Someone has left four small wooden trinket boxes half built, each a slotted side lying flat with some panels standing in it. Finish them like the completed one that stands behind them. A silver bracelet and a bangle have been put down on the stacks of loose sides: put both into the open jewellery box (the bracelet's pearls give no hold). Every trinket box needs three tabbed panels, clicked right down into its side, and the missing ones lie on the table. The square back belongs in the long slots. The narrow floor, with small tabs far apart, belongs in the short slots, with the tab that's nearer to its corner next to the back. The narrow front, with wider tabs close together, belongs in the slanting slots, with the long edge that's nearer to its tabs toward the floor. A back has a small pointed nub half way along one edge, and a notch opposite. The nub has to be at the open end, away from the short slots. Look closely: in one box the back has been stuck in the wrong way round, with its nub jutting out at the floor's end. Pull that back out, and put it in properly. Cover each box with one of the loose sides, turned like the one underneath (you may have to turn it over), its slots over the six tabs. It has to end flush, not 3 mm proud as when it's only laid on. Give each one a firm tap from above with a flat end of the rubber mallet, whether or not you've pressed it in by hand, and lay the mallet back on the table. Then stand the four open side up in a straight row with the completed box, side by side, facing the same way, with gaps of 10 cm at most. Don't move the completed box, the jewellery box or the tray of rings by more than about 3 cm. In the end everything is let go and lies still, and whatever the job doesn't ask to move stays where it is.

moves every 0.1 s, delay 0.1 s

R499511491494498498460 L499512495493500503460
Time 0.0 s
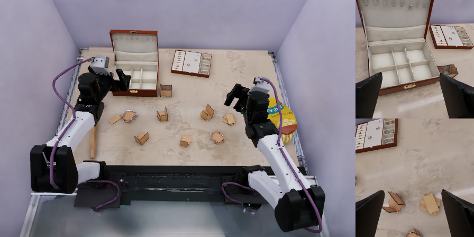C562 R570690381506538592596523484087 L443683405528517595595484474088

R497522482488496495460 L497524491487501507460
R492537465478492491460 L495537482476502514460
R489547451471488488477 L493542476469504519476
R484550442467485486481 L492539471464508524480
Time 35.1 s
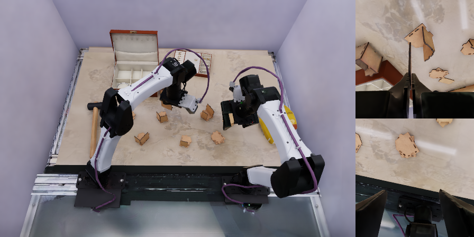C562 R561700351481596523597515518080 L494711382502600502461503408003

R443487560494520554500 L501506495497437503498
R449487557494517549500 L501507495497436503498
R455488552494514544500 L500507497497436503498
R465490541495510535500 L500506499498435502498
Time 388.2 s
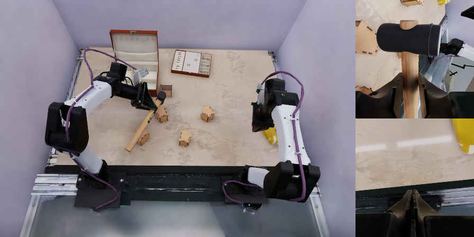C562 R584701347503597524599499489002 L484703370587549504548416475023

L505506496495502488490
L502503498498502491490
L502495497499502491490
L501491497498503491490
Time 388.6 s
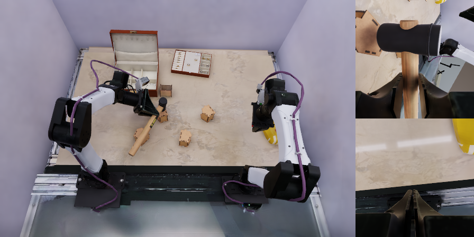C562 R584701347503597524599499489002 L485710368589545501544412483023

L501488497498503492490
L501486497498503492490
L501483497499503492490
L501482497499503491490
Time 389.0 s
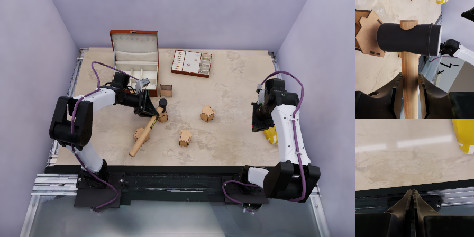C562 R584701347503597524599499489002 L485712368589545500545412484023

L501482497499503491490
L501482497499503491490
L501483497499502492490
L501485498500502493490
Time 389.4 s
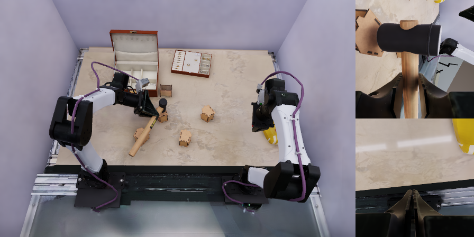C562 R584701347503597524599499489002 L485711368590543500542411484023

L502488498500502495490
L502490499501501496490
L501492500
L501494501
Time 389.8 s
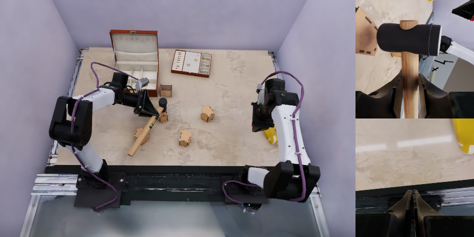C562 R584701347503597524599499489002 L486709367592538498538409485023

L500496501
L500497501
hold
hold
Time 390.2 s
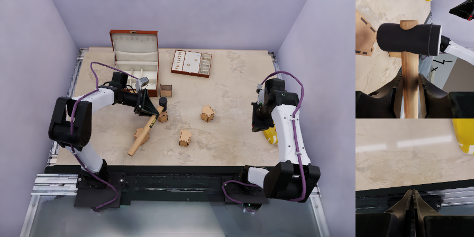C562 R584701347503597524599499489002 L486708367593537498537408484023

hold
L499502500
L499502500
L499503500
L500502500
L500502500
L500502500
L500502500
L500502500
L498486499498500500490
L496470499496499498490
L497459499496499498490
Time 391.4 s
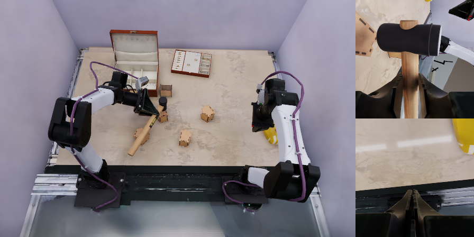C562 R584701347503597524599499489002 L486707367593537498537408485023

L498451500
L500517498
L500587495497501498490
L499559494495501499490
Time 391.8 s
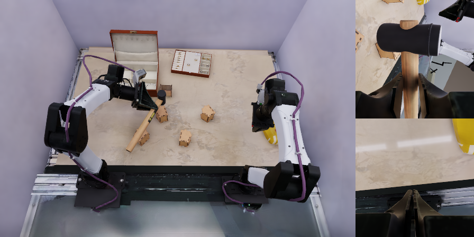C562 R584701347503597524599499489002 L485700368593536500535408482023

L499498498495500501490
L501442508505499500490
L500437509506499501490
L497465499502497501490
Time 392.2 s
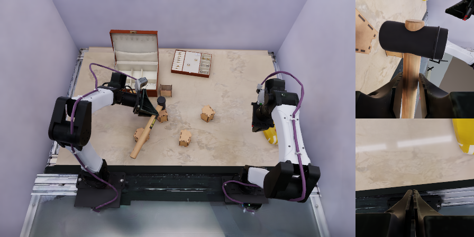C562 R584701347503597524599499489002 L485703368594534498533407484023

L494496492494495503490
L486512480492491503490
L480516471494488503490
L474517461497485502490
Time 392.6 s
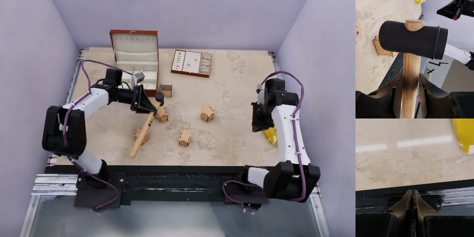C562 R584701347503597524599499489002 L483699364594534502534407486023

L472516458499484502490
L472517458498485502490
L473519460497486502490
L478518466496488502490
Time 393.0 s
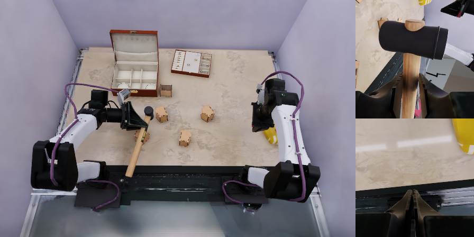C562 R584701347503597524599499489002 L474702350593534516535407491023

L481519467494490502490
L486517473494493502490
L488515477495495501490
L492513483495497501490
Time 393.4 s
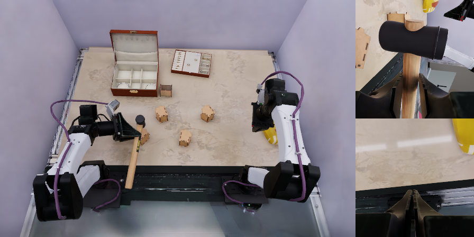C562 R584701347503597524599499489002 L468705342590534528537407495023

L495511486496498500490
L497508489496499500490
L498507491497499499490
L499505493496500499490
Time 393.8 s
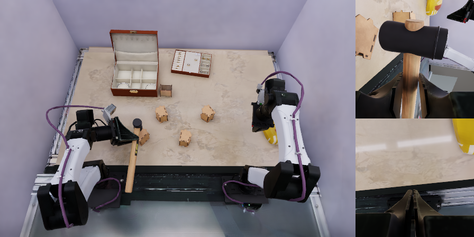C562 R584701347503597524599499489002 L465706340588536532539408496023

L500505494496501499490
L501505494495501499490
L501504495496501498490
L501504495496501498490
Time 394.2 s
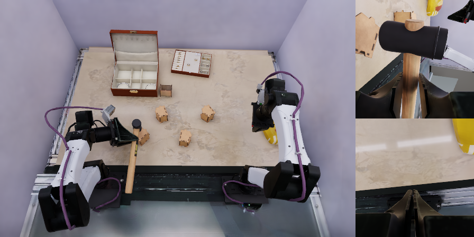C562 R584701347503597524599499489002 L465707339587536533539408496023

L501504496496501499490
L501502496497501499490
L501501497
hold
